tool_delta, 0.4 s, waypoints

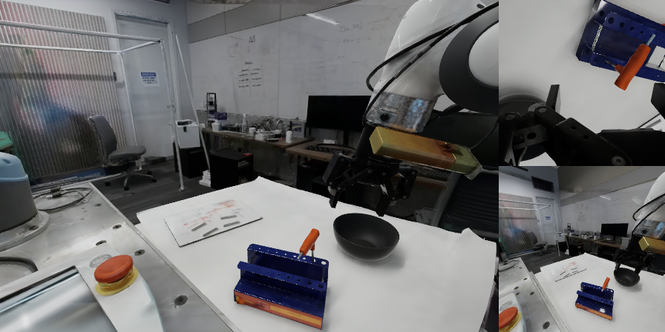R 198 229 414, -19 98 9, -98 -20 3, 88. Camera 458, -1 31 95, 100 2 0

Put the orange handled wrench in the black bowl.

R487546551477476558500
